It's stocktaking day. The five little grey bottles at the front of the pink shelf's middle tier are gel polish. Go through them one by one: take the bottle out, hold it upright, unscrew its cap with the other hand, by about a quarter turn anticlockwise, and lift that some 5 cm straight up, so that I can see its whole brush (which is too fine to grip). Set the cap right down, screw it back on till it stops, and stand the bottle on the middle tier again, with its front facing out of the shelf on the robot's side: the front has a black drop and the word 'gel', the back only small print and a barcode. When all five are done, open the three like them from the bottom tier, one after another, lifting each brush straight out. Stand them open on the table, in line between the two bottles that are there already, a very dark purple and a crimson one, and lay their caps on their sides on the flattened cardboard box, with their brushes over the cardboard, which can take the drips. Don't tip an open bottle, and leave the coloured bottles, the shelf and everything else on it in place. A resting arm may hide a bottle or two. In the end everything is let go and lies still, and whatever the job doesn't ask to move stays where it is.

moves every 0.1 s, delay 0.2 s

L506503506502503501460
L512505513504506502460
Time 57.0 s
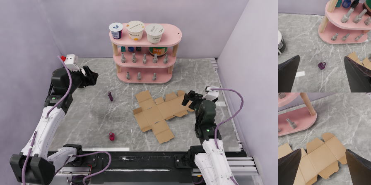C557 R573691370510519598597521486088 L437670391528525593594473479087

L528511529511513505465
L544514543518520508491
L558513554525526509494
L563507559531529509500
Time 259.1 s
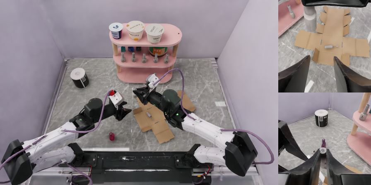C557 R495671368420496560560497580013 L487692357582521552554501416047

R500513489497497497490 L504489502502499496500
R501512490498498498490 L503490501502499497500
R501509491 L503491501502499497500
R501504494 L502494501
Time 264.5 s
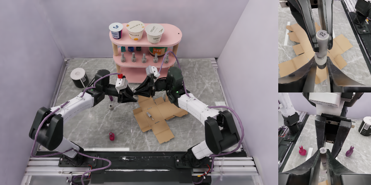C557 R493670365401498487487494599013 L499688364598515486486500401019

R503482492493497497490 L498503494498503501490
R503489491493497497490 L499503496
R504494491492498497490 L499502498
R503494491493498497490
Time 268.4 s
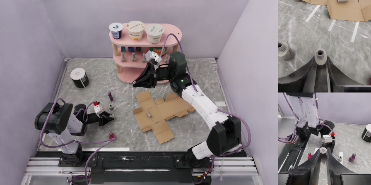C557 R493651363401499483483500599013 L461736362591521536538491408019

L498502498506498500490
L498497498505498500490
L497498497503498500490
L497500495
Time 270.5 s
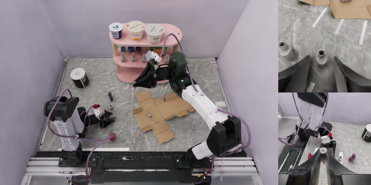C557 R493651363401499483483500599013 L461738363590517539540499408047

L488484497500497500500
L493464496
L497452495
R501505501501502497490 L501447491495502500500
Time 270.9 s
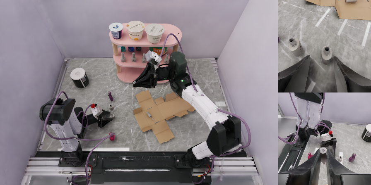C557 R493651363401499483483500599013 L457734365588516545545501411047

R503509502501504495490 L502451491490502500500
R511527504501513485490 L502462481485501500500
R518543506501521476490 L501469471482499500500
R526559506500529466490 L501469454482495499500
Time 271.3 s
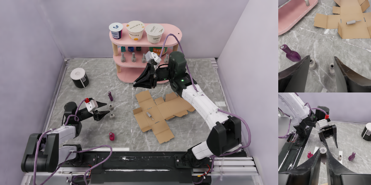C557 R493652364401502484484500599013 L456711366588510547546513412047

R533569505499533460490 L501464444484492499500
R536576504495535456490 L502464441485490500500
R539582506491536455490 L500468444484489500500
R542587508486538454490 L498486462482490501500
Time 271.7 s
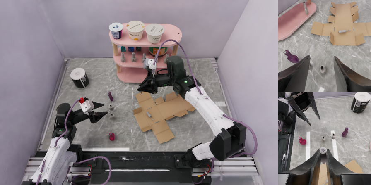C557 R499664366403524506506502600013 L456697357586510549548511413047

R545591508482539455490 L494503479481490501500
R546592508477540457490 L493513493484492502500
R546594508473541458490 L494511498490494502500
R545592505471539461490 L497502498495497501500
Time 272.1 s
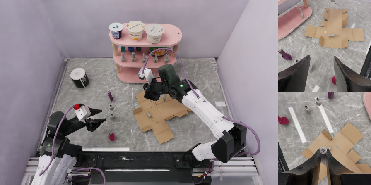C557 R509685367430564532541500591013 L458685341584512553553505415047

R542583503471537465490 L498497499
R530568503475529472490 L500494498
R519555506480522478490 L500493498
R509548507484514483490 L500493499
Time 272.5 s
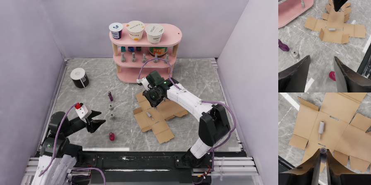C557 R520713368471593524570503572013 L456689341581517556557500418047

R505545507486509486490 L500496499
R503537505489506489490
R503530504491504491490
R504521502493503492490
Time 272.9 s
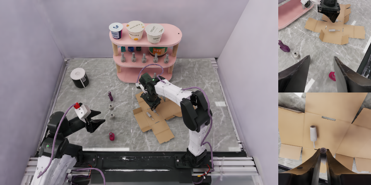C557 R521728371489599510578502562013 L456687341581517556557500418047

R504516501494503493490
R505511499495503494490
R506508497496503495490
R507505496496502496490
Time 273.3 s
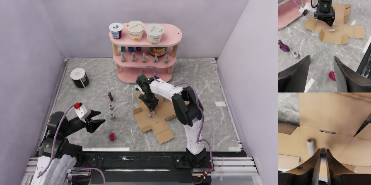C557 R520735373494600505579502561013 L456687341581517556557500418047

R507502496497502496490
R507502496497502496490
R507502496497502496490
R507503496497502496490
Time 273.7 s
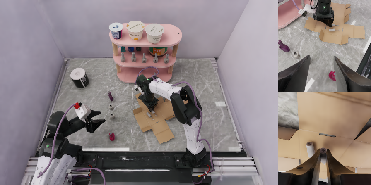C557 R519737373494600504579502561013 L456687341581517556557500418047

R507503496498502497490
R505502497498502497490
R504500498
R502500498
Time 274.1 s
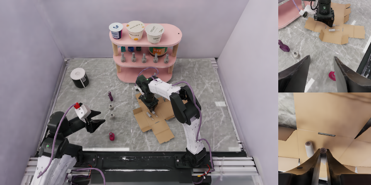C557 R520737373497600502580501560013 L456687341581517556557500418047

hold
hold
hold
hold
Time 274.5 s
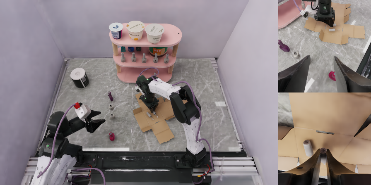C557 R521737372499600501581501559013 L456687341581517556557500418047

R499499501501499501514
R499499501501499501513
R499499501501499501512
hold
R501493499
R502487498
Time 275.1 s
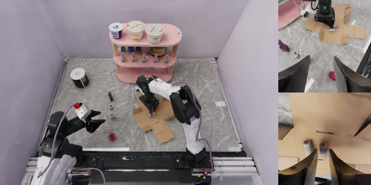C557 R521737372499600501581501559025 L456687341581517556557500418047

R505472493502499502500
R507456490505499503500
R511442484513499510500
R516433478521499515500
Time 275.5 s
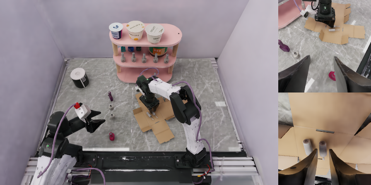C557 R522736371499600500581501559025 L456687341581517556557500418047

R520438480530502521500
R517445492537504525500
R508464528543510528500
R500479556546516528500
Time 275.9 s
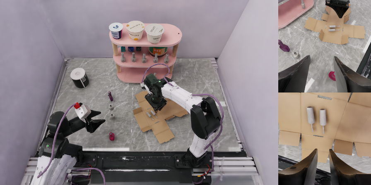C557 R528717363486597519581500559025 L456687341581517556557500418047

R494492582549521527500
R491496594550523525500
R489489600555524523507
R489480606559525523507
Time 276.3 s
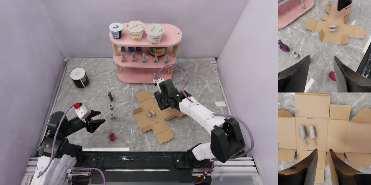C557 R532714370473581552588498548025 L456687341581517556557500418047

R492479604560525520505
R497477601560526519500
R499476590553522516500
R502475579546519514500
